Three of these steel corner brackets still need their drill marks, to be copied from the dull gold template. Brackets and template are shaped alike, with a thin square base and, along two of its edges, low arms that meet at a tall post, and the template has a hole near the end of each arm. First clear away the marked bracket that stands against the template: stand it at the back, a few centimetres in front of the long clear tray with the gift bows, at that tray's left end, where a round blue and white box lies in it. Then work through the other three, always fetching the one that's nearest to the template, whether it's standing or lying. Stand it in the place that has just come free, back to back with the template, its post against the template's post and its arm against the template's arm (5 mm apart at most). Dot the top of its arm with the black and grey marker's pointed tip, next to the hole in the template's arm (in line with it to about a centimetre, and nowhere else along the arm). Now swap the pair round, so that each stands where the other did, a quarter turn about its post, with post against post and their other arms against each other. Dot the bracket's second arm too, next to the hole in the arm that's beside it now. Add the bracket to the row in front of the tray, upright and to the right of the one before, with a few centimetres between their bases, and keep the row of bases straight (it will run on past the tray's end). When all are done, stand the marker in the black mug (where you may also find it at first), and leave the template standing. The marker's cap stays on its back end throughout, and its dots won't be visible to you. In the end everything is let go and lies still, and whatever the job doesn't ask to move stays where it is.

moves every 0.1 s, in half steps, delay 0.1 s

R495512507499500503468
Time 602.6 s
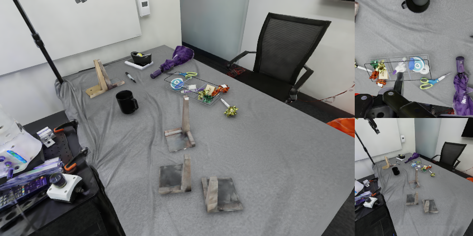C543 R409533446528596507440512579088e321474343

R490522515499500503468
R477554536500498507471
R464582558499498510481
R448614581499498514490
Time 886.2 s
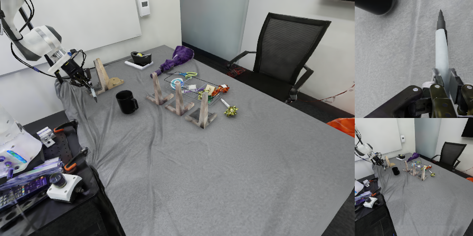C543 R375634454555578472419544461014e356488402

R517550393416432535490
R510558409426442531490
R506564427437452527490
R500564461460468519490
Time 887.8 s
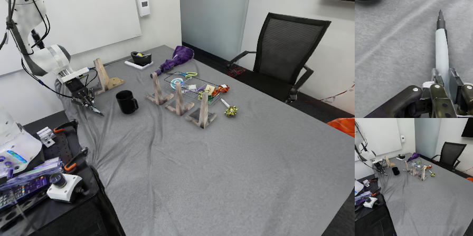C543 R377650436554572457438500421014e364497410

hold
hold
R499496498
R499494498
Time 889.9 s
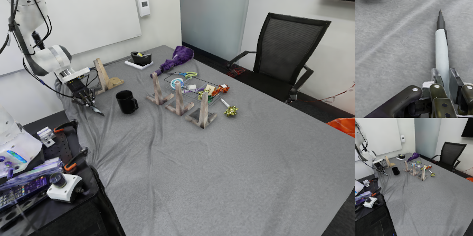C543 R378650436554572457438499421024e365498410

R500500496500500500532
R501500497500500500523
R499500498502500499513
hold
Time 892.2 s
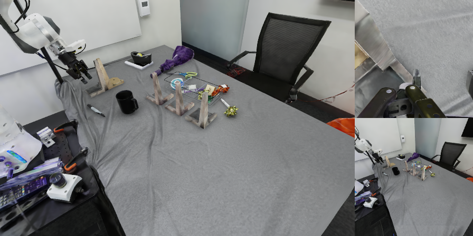C543 R366622471541591496508492401056e358481390

R539402575508404518500
R559414570511406515500
R560454555510418510500
R552490546510432510500
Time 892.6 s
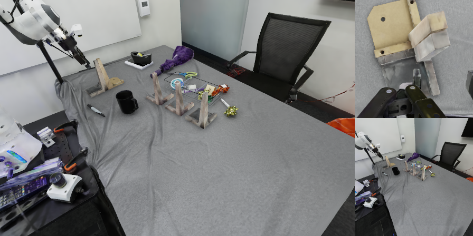C543 R373609483530594518553499415056e355476381

R531522530507454508500
R517542522503472505500
R508538518500484504500
R503528517500492507500
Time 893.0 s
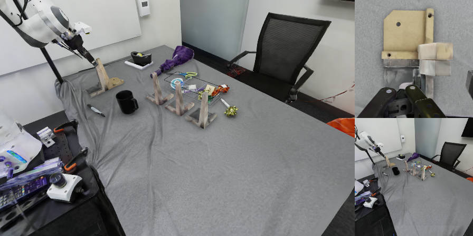C543 R376612484525593525568502426056e358477380

R503516521501496506500
R506506522
R509504523
R510504522
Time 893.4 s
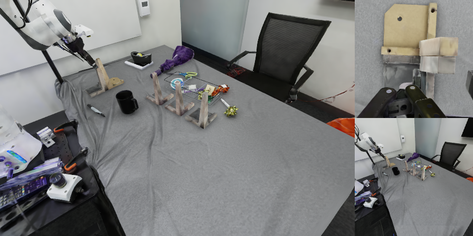C543 R375613484524594525568503427056e360478382

R509504520
R506504515
R503504510
R499502505
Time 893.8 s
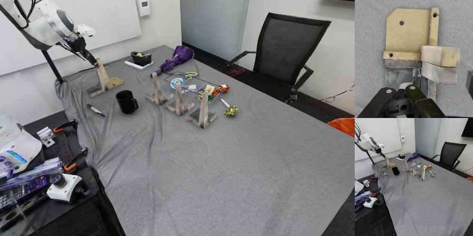C543 R377613486522594526569504427056e362478383

hold
hold
R500496496
R502498496
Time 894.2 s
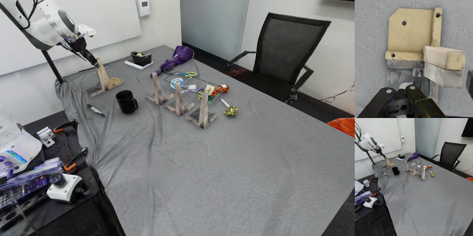C543 R376614487522594526569504428056e363479383

R502498496
R502498496
R502496496
R502496496
R502496496
R502496496
R501496495
R501498495
R500498496
R500500496
R499502494
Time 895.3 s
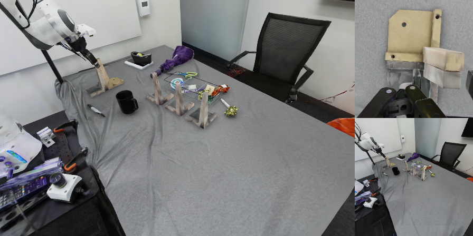C543 R377613487522594527569504428056e362479383

R499502494
R500502496
hold
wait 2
R500500500500500500460
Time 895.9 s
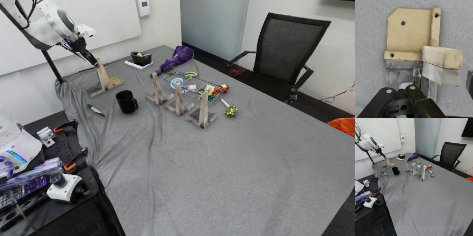C543 R377613486522594526569504428056e362479383

R500500500500500500460
R500500500500500500460
R500500500500500500460
R500500500500500500467
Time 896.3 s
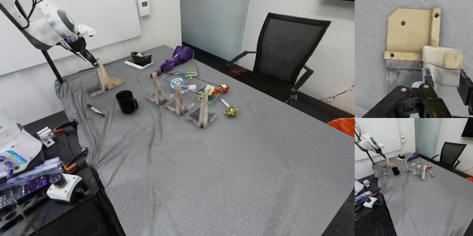C543 R377613486522594526569504428023e362479383

R500500500500500500477
R500500500500500500481
R500500500500500500481
R500500500500500500481
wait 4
R491488492
R480476482
R476434470500504500490
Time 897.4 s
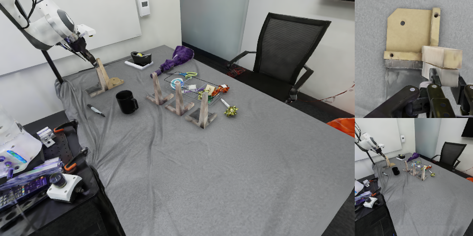C543 R376613486522594526569504428019e360478381

R476394463500506500490
R504370435501520497490
R519386441502520492490
R539386408500532488490
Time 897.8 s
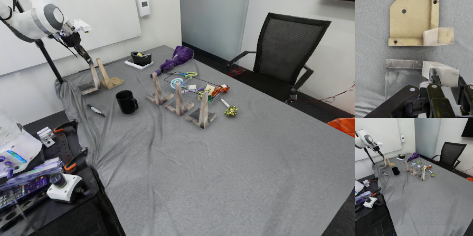C543 R373603479518596523563506423019e348474373

R563398378499546491490
R582400353498558497490
R605398347501562497490
R616396350501562497490
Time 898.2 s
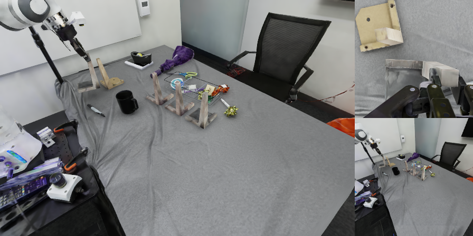C543 R385592460524596513540503408019e329472358

R628400361502558499490
R634404372502554499490
R647408383502552499490
R656412391502548499490
